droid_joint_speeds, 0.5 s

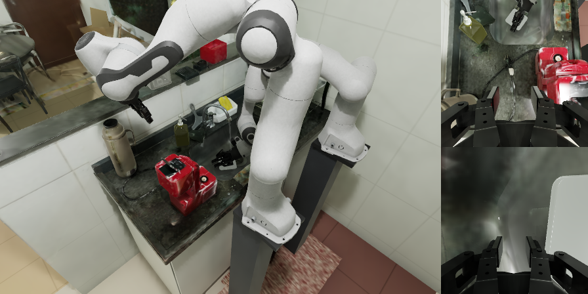R joints 16 77 10 -103 145 123 -144, 450 83 -109, 47 75 -47, -25 -39 -88, 30. L joints 34 -5 -6 -126 -19 110 81, 445 430 416, 0 -34 -94, -100 0 0, 40. Camera -295 760 1007, 52 -49 -70, -69 -72 0

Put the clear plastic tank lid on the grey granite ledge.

[-0.03, -0.22, -0.04, -0.23, -0.08, 0.09, 0.03, 0.65, 0.00, 0.00, 0.00, 0.00, 0.00, 0.00, 0.00, 0.53]
